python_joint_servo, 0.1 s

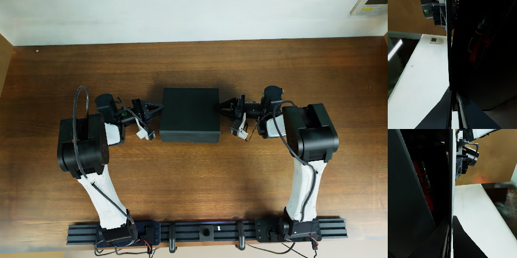R joints 5 131 55 61 -77 -97, 400 -47 96, 12 99 -5, 14 4 99, 6. L joints 9 126 51 49 79 110, 412 149 92, 33 -94 -8, -14 4 -99, 9. Camera 23 35 914, 35 0 -94, -3 -100 -1
right.servo_j([0.091, 2.288, 0.955, 1.073, -1.349, -1.691])
right.gripper.move(0.006)
left.servo_j([0.157, 2.202, 0.890, 0.848, 1.379, 1.916])
left.gripper.move(0.009)

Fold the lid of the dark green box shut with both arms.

right.servo_j([0.091, 2.287, 0.955, 1.073, -1.349, -1.691])
right.gripper.move(0.021)
left.servo_j([0.157, 2.198, 0.890, 0.846, 1.379, 1.916])
left.gripper.move(0.024)
